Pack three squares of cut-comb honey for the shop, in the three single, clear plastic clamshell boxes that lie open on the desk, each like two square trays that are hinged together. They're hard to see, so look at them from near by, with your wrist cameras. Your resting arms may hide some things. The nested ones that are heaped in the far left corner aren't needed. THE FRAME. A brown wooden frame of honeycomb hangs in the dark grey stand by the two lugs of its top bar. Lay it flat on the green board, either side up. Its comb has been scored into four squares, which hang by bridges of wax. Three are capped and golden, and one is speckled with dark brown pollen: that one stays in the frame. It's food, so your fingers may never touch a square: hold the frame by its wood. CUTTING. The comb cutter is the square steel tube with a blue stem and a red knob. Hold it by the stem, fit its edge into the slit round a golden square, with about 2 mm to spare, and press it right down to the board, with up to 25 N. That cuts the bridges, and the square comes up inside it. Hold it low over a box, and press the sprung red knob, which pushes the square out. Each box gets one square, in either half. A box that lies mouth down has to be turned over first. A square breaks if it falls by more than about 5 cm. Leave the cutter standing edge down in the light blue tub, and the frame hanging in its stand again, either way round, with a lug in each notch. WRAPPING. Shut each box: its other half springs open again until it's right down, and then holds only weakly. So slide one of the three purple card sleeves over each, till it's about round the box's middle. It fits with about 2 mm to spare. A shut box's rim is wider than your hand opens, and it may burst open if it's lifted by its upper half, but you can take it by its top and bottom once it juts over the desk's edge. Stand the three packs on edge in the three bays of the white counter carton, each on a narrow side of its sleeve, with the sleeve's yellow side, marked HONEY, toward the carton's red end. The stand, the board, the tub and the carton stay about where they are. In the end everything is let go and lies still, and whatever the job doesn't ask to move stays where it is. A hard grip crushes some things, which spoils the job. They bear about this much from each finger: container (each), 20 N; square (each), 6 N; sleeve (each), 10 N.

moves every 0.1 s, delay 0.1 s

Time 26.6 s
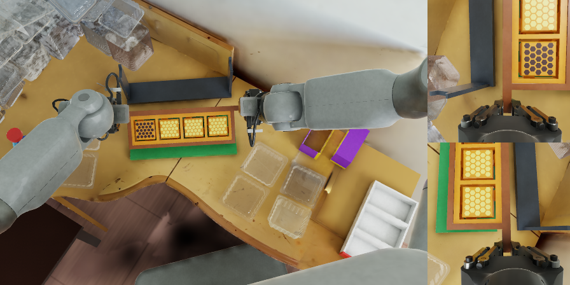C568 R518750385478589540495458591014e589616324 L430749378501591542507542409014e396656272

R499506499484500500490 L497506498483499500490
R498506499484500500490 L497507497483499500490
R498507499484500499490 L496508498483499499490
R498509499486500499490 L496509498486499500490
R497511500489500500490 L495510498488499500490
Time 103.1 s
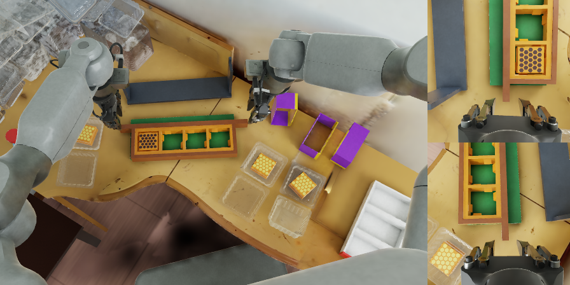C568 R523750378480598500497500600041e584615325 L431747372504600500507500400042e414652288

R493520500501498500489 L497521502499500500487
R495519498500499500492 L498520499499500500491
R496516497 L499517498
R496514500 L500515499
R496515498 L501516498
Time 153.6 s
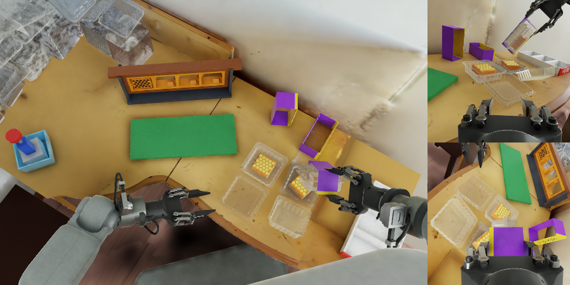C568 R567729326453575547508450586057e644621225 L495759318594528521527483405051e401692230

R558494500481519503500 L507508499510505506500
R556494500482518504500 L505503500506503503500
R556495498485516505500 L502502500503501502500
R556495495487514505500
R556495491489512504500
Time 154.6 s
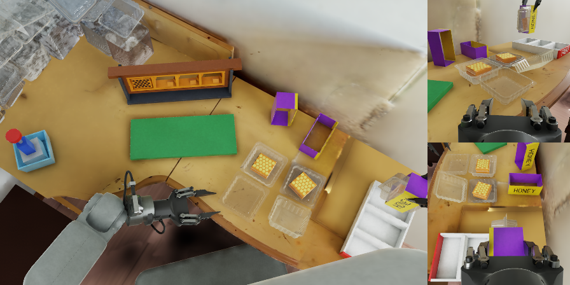C568 R618728320459587527550497586057e642618217 L498762318592534519521498402051e401692232

R500516500
R499510501
R499504502
R499501502
R499499502
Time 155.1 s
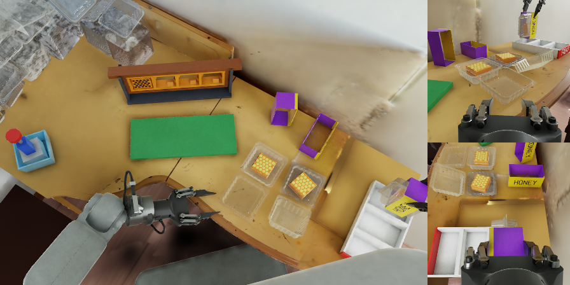C568 R619734319458587526551498586057e643619220 L498762318592534519521498402051e401692232

R499499502
R499499501
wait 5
R499502501
R498505501500501500500
R497507501
R498507500
R499506500
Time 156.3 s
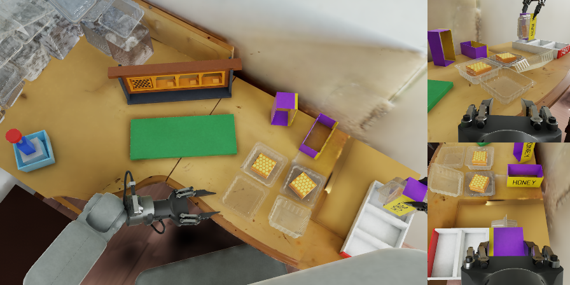C568 R618736319458587527552498586057e643619220 L498762318592534519521498402051e401692232

R500506500
R500507500
R500506500
R500506500
R500507500
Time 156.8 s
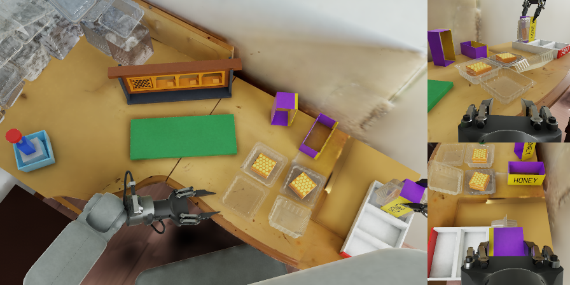C568 R618738319458587527552498586057e643620222 L498762318592534519521498402051e401692232

R500506500
R500506500
R500507500
R500506500
R500506500
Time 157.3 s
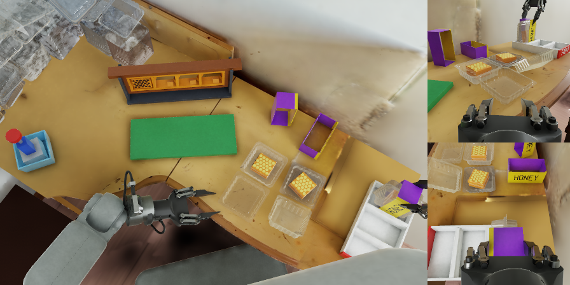C568 R618742319458587527552498586057e644620224 L498762318592534519521498402051e401692232

R500507500
R500506499
R500503500
hold
hold
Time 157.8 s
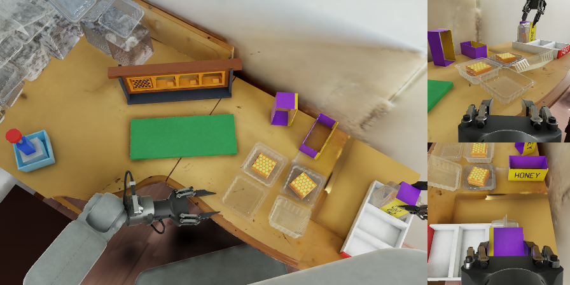C568 R618744319458587527551498586057e644621225 L498762318592534519521498402051e401692232

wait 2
R500500500500500500514 L506505501
R500500500500500500510 L511509502
R500500500500500500505 L514510502
L513510503
R502496499 L512508503
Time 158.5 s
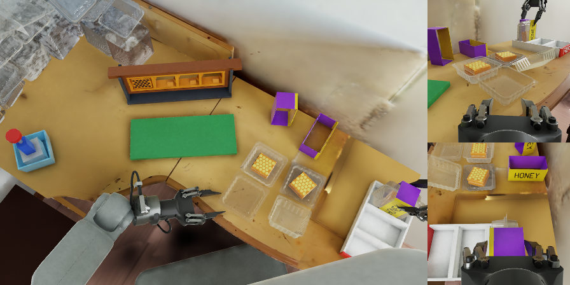C568 R618744319458587527551498586067e644621225 L502765319592534519521498402051e404694234

R504492497 L512506502
R509484494 L506504501
R513477490 L502502500
R515471489 L499487500
R515468489 L499473500
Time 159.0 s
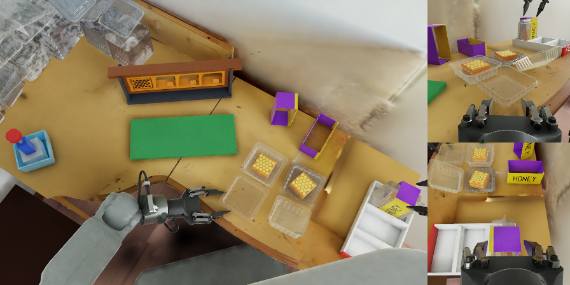C568 R621736318458586527551498586067e643619220 L505766319592534519521498402051e406695236

R513466491 L502465504
R510466494 L505464508
R506475496 L509469514e501500502
R504485496 L511473519e507503507
R501494496 L514480524500498499500
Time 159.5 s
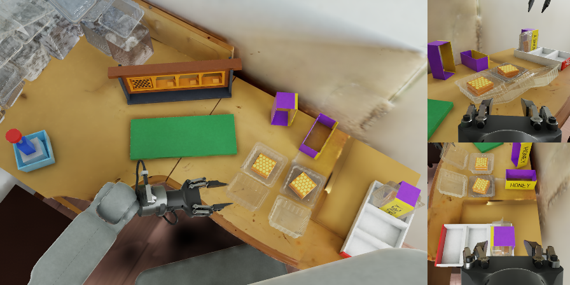C568 R626721315458586528551497586067e640615212 L507752323592534519521498402051e403693236

R500498498 L514486528
R500500498 L515492529500496500500
R500500498 L514495531500494500500
R500500498 L516499528499494500500
R500501498 L516502529499493500500
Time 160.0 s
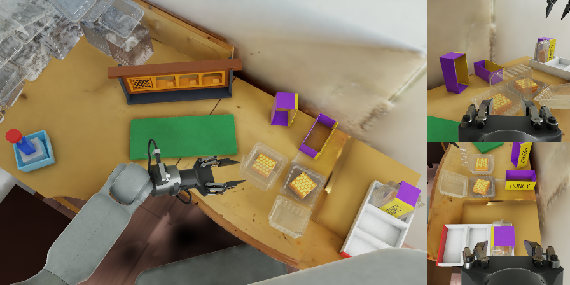C568 R626720315458587528551497586067e640615211 L515747336591534525527498404051e410695243

R500501498 L516505528500493500500
L515508525500494500500
L509506517499496500500e517506506
L506509512
L506510510500498500500
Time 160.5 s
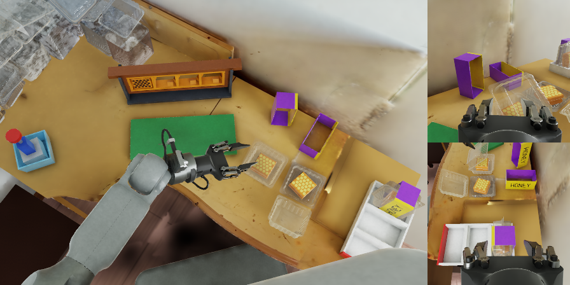C568 R626720315458587527552498586067e640614211 L522749348588534533536498407051e419698249

L506512508
L506509506499498500500
L503507504
L502506501
L502507501
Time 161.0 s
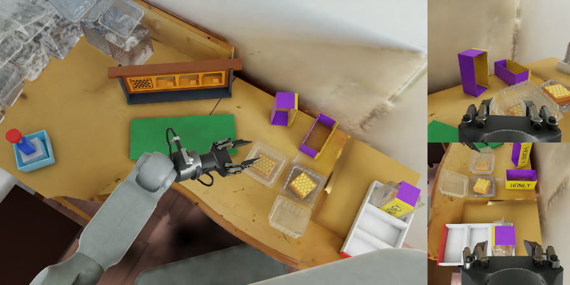C568 R626720315458587527552498586067e640614211 L524752352587534535538498408051e423699251

L502508501
L501508501
L501508501
L501507501
L502504500e498497504
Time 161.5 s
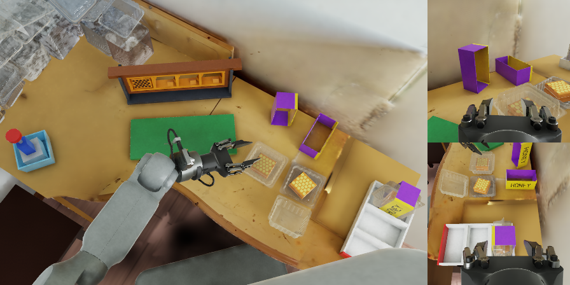C568 R626720315458587527552498586067e640614211 L524755353587534536539498408051e425699252

L500503499e497497503
L499503498
L499502499
L499502499
L499502499
L499502499
L499502499
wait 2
R492500502500500501523 L498497499
